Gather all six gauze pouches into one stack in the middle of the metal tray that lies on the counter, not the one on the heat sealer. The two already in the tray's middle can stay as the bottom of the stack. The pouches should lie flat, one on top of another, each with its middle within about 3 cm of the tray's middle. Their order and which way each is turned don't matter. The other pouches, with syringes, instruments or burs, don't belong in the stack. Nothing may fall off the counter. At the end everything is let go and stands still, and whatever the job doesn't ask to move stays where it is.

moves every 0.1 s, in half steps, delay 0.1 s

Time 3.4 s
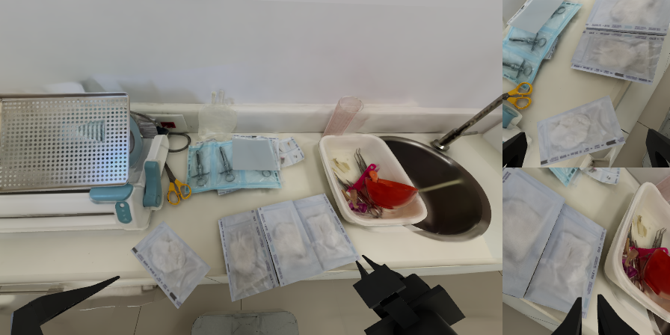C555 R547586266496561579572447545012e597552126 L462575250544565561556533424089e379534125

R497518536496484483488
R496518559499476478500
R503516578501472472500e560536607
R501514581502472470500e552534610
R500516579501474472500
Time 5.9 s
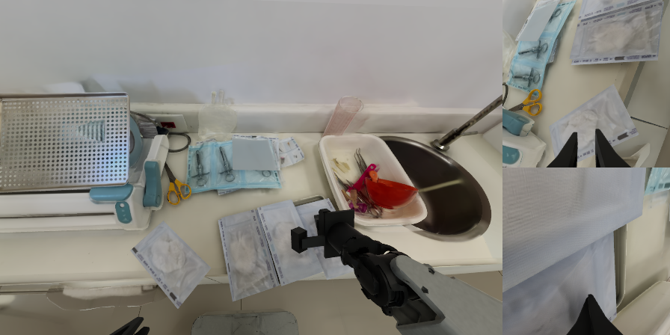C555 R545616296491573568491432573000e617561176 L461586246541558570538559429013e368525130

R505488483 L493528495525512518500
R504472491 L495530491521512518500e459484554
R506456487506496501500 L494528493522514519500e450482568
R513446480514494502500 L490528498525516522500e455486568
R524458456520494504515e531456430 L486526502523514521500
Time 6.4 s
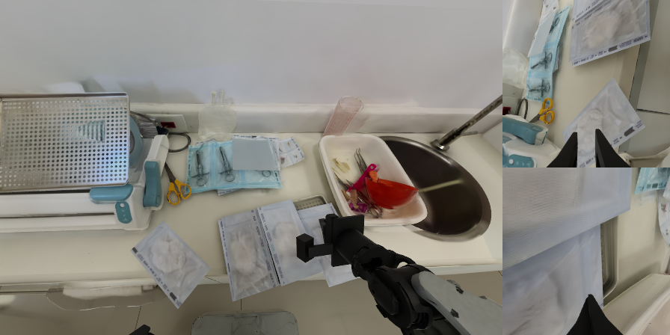C555 R546609292490570570491429570000e620558170 L461593243542549577520577440013e362522138

R533476436520492504515e532444412 L491524500520510515500
R531484429518494504513e532438412 L495518498517508512500e483500534
R536494424515494505500e534432417 L496522494515506511500e480498541
R529500439512494503500e529442439 L494510504509506508500
R536504433512494503500e532436438 L486506516513506510500
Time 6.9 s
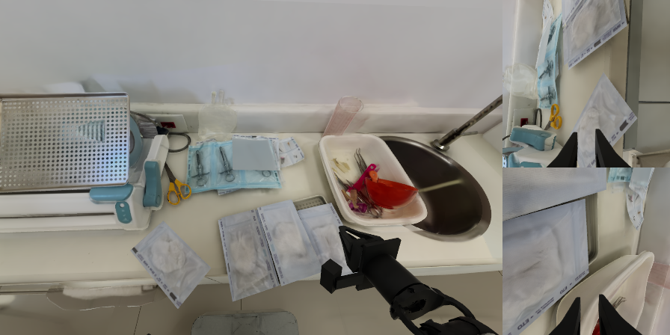C555 R552602282485557581491418556014e626548156 L461599240543543579506586449013e358522145

R540506430513494501500 L491512505515506511500
R540510424514494504500 L493520497517508512500
R542512420515494505500e533420449 L493528490515508511500e495506522
R543514423515494505500e534422463 L495520496516506509500e494506524
R533516440508494501500e533438484 L493510506512504507500
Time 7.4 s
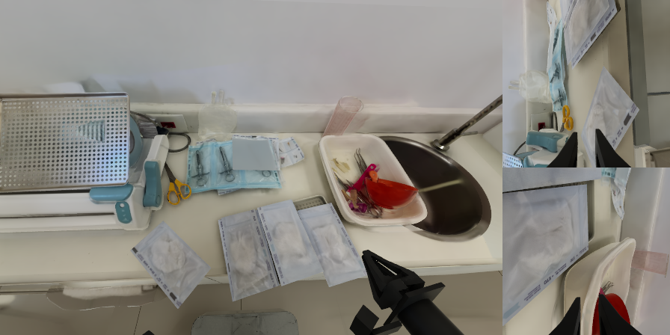C555 R560600269480543588492410543014e632534144 L460603239544537582496592460013e358523148

R528518451504496500500 L490506513510504507500
R522508464508496501500 L495508502508504506500
R520506469508498501500e524466506 L495508502508504506500
R515510472504498502500e531468520 L497508497507502505500
R516510479503496499500 L498506499505502504500
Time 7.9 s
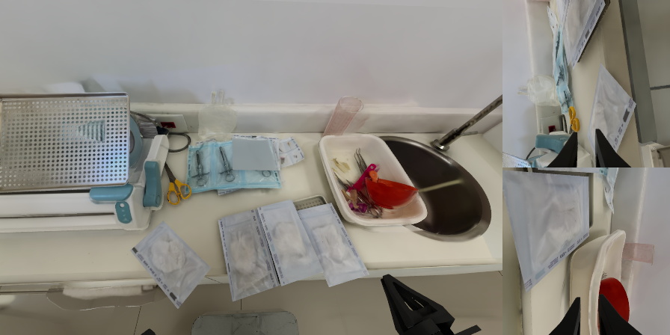C555 R565602259476535591493406535014e637524141 L458605240545534583489594468013e358524150

R516504488 L498506499505502502500e498502510
R514504489503500499500e524478526 L498506499
R509504484504500502500e529476534 L495504502505502502500
R510506487 L494502504505502504500
R515498500505498498500 L495502502
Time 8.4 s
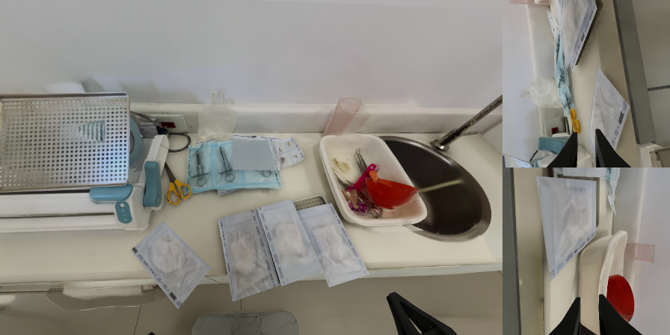C555 R567604253474533591493406533014e642518146 L459607239546532583486595471013e358525150

R511496505e517488527 L497502503
R505504498e516490524 L497502503
R502506501
R506494520
R505494518
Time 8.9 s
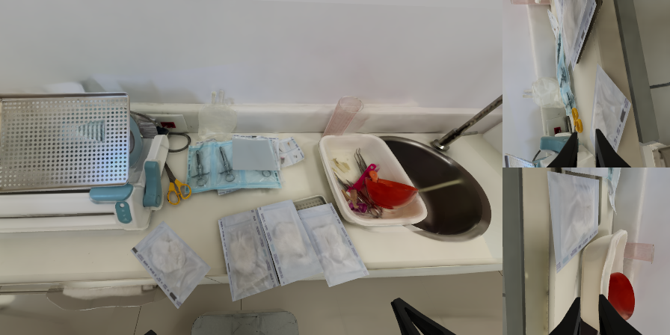C555 R568604252474533591492405532014e645516149 L459607240546531583485595472013e358526151

R504494517
R502496510
R501498507
hold
hold
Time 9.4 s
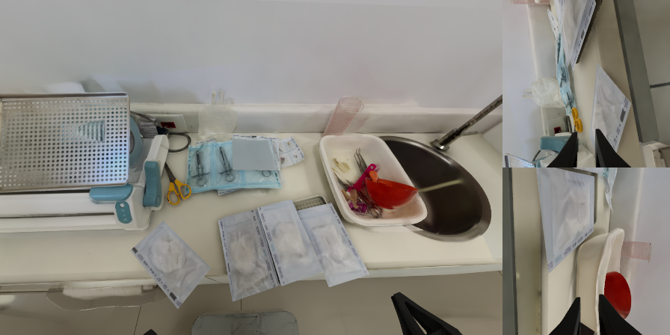C555 R569603254474531591493405530014e645517149 L458607240546531583485595472013e358526151

hold
hold
R501516503510500502500 L500516500511500496500
R502532505519500506500 L501530503520500489500
R501546512525502507500e461568494 L503552503524500486500
R499552513526502509500e454578495 L507554503524500484500
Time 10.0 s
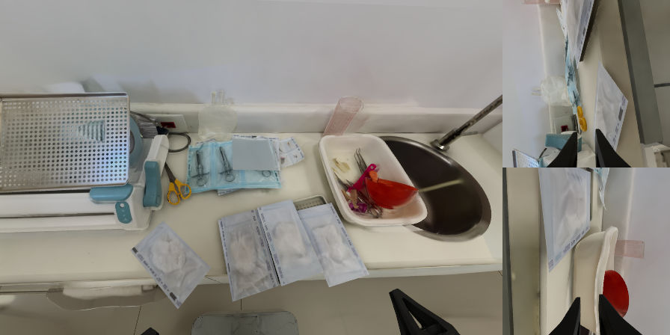C555 R570607255474523594494403522014e642522148 L457610241547521586489598482013e361530149

R498548523531500509500 L509552510524498484500
R509546534531502505500 L509550515524498486500
R495530535520502504500 L516534524515498491500
R485518533511500505500 L519520532507500494500e546544490
R485504533505498502500e469534497 L520502533e534530491
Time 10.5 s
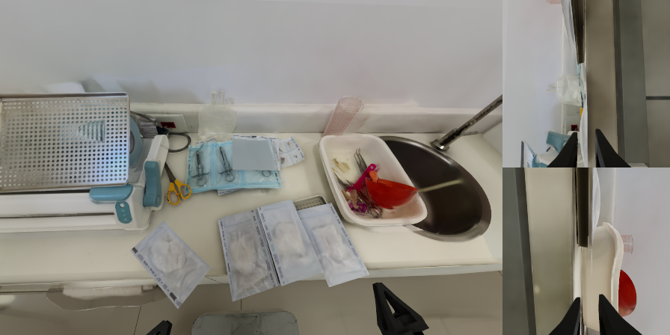C555 R569619260475503597500400503014e630539147 L460622243549501587500600499013e374545146

R489498535e474526495 L517498531
R495500526 L515502520
R490500517 L512502516
R489498510 L509498515
R492496508e485510489 L508494512e516508489
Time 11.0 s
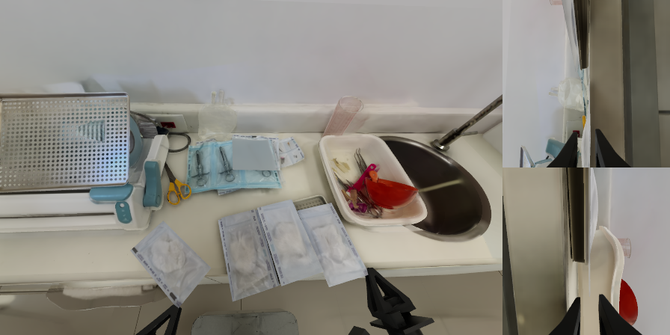C555 R568618266474501597500400501014e626543147 L462621249549499587500600501013e378548145

R496496505502500501486e488506488 L507496505500500500486e513504486
R495500496499500502486 L504498502500498500486
R495504491 L503500497
R498504490
R501504494
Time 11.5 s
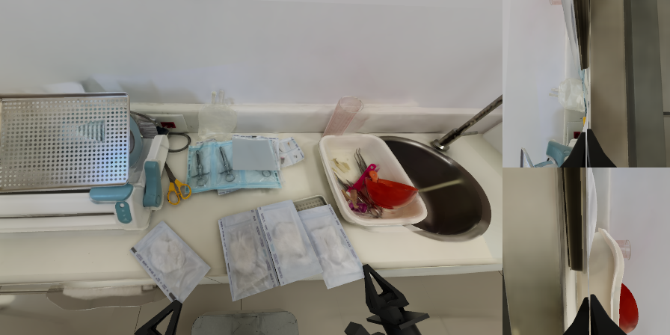C555 R567617267474500597500400500001e624545146 L462621250549499587500600501001e379549145

R500502496
R503490499 L500490500
R507478503 L496482500
R506482501 L494468499
R503492497e495498487 L492464499
R501502494e488504484 L491470500
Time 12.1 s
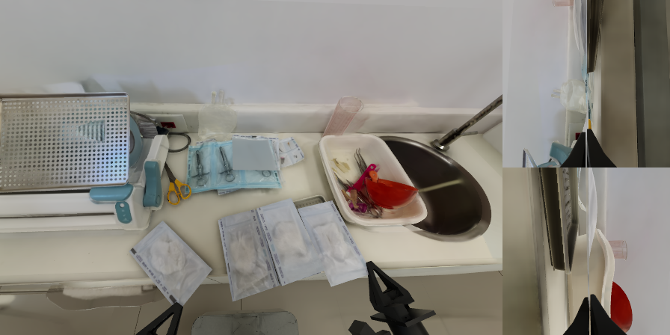C555 R569614269473500596500400500001e626543147 L463616250549499587501600501001e378547143

R498504490 L493476501e495488487
R493504490 L496482500e498490486
R495504491 L499480497
R500502496 L504484495
L501484498
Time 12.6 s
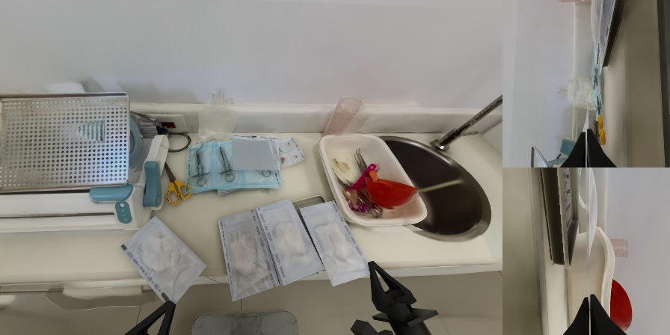C555 R569614269474501596500400501001e625543145 L462611250548499588500600501001e376544142

L496486498
Re489506491 L496484498
Re487506490 L498488499
L497494501e501496492
L495498502e504500491
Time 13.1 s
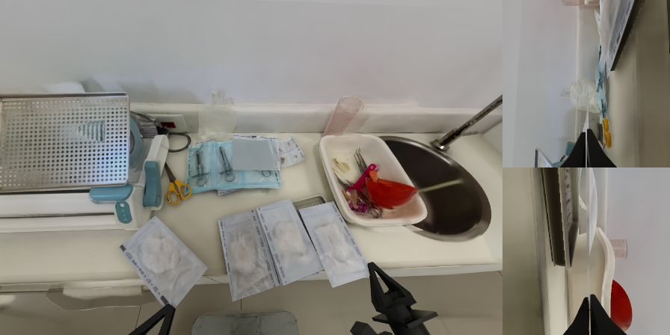C555 R568614268474500596500400501001e624544144 L463608249549499587500600501001e375543142

hold
hold
hold
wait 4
R488490501
R479480504500498500499
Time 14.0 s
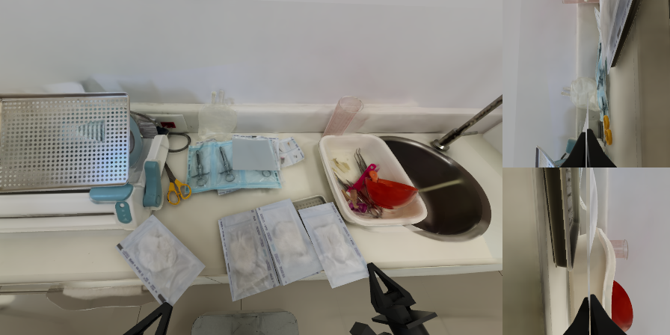C555 R568614268473501596500400501001e624544144 L462608250548499588500600501001e375542141

R463470505500494500499
R457466507500490500499
R446472509500486500499
R437478514499482497499
R435488517499480497499
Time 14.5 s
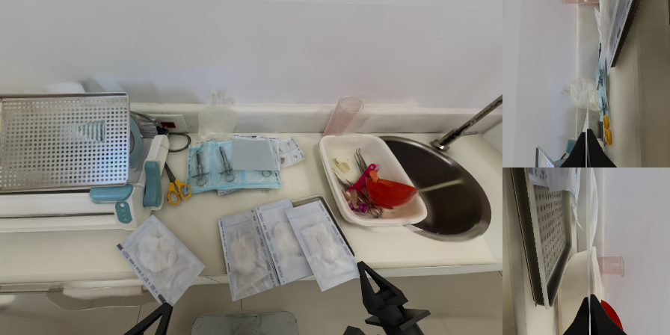C555 R558610267466504594500400504001e625543145 L462608250548499587500600501001e375542141

R440488528503480499499
R453496527503484499499
R464498528503486499499
R475502522502490501499
R481504518502494501499
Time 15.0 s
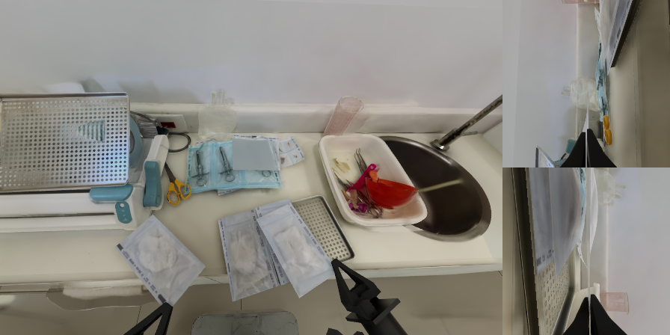C555 R545610269453506588499400506001e625546150 L462608250548499587500600501001e375542141

R490498517503498499535
R495494515503498499535
R499494513502500501527
R499492513502500501507
R501492513
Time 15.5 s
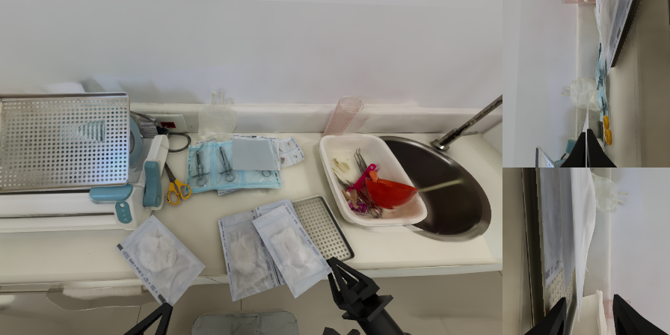C555 R544611270450506587498400506035e625547151 L462608250548499587500600501001e375542141

R501492513
R500494511
R510496487 L516494503500502500499
R522498466 L530488507499504502499
R539498460498496499500 L545480511499508502499
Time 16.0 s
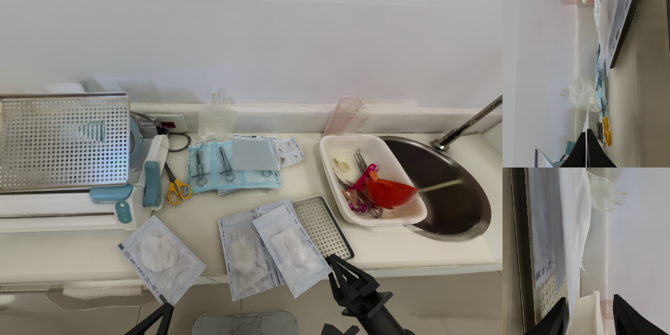C555 R544610270450504587498400504035e626546152 L463608250549501587499600500001e375543141

R553506458492494494500 L555476513499510502499
R565496467489488491500 L560474518499512502499e512520512
R570488470485484489500 L564474517499512502499e516524514
R559490469487484490500e581404544 L553480513500510500499
R552490471486482487515e581398560 L558484512497514501499
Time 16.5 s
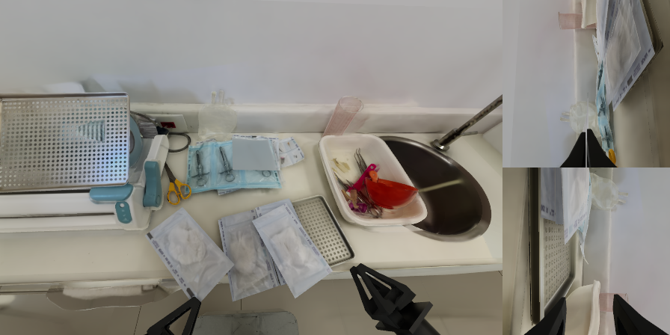C555 R557607266445511583493401509035e638532155 L477604252557504582497600498001e377546144

R548482475484480486515e579388574 L565488516496518505499
R547478477484480486510e573382582 L566484518498518504499
R541470477480478485500e574364605 L566484523498520504499
R538460479480474485500e572344634 L570494520496522505499
R533456480479474484500e561336649 L566494518498522504499
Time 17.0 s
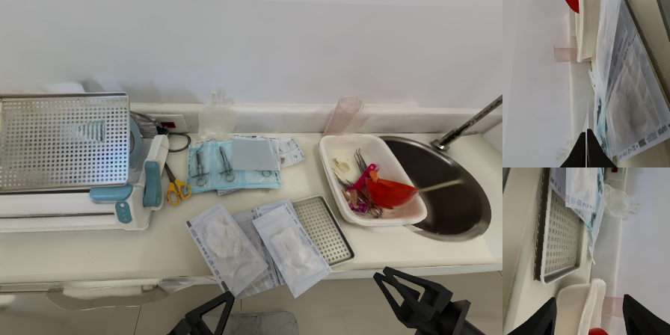C555 R566603263437523574484403516049e652513169 L493602254569511571492599493001e380553150

R528440482478470481500e551304686 L567494521498522504499
R524422480475466478500e536274715 L570502520496524505499
R519424482475468478500e523288696 L555498520498518504499
R517436486478474481500e514320661 L549502522498518504499
R517444492483478484500e507352628 L554508517498520505499
